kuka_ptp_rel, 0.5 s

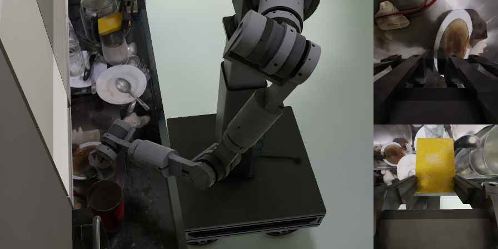R joints 133 -89 -108 -114 18 135 47, 436 -194 370, 26 2 -97, 4 -100 -1, 64. L joints 64 89 -59 -56 -32 50 -63, 573 212 59, 19 -37 -91, 42 -81 42, 6. Torso joints 167. Base. Camera 377 1046 1429, -8 -59 -81, -99 13 0

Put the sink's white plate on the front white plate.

R: GRIP(60.4)
L: PTP_REL {A1 3.18, A2 -1.41, A3 -2.15, A4 -5.14, A5 -2.53, A6 -3.37, A7 2.18}
L: GRIP(0.0)
